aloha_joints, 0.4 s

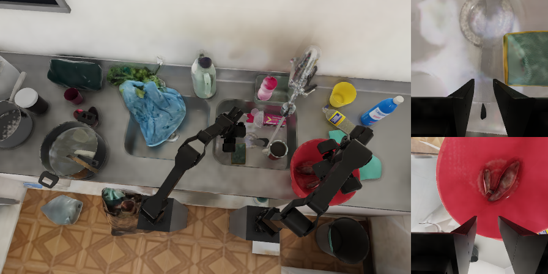R joints -37 89 90 -83 15 -150, 204 -443 346, -5 -29 -96, 92 35 -16, 31. L joints -34 150 107 -34 10 54, 414 -84 20, 7 -27 -96, -100 -3 -7, 28. Camera -17 5 1240, 33 4 -94, 9 -100 -1
[-0.589, 2.626, 1.866, -0.598, 0.181, 0.938, 0.33, -0.643, 1.547, 1.574, -1.457, 0.270, -2.624, 0.36]

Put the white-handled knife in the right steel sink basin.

[-0.579, 2.495, 1.861, -0.713, 0.209, 0.935, 0.33, -0.643, 1.547, 1.574, -1.457, 0.270, -2.624, 0.37]
